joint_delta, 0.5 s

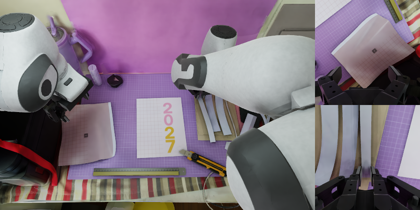R joints 39 36 -26 -113 25 143 119, 594 -167 38, 0 0 -100, -21 98 0, 17. L joints 20 -7 -26 -144 -4 138 72, 449 261 176, 0 0 -100, -87 50 0, 85. Camera 154 2 757, 47 0 -88, 2 -100 1

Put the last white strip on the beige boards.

R485535500562505470532484
